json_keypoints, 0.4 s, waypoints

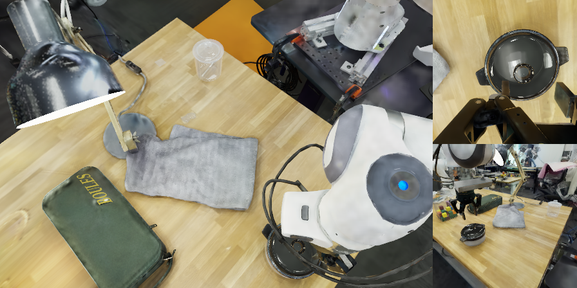R 562 361 153, 0 0 -100, 0 100 0, 54. Camera 768 338 786, -26 -37 -89, -82 58 0
{"arm": {"points": [561.8, 361.6, 273.1, 561.8, 323.8, 153.3, 561.5, 398.2, 152.9]}}

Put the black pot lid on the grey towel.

{"arm": {"points": [564.0, 360.1, 213.7, 564.5, 322.3, 93.9, 564.0, 396.5, 93.5]}}
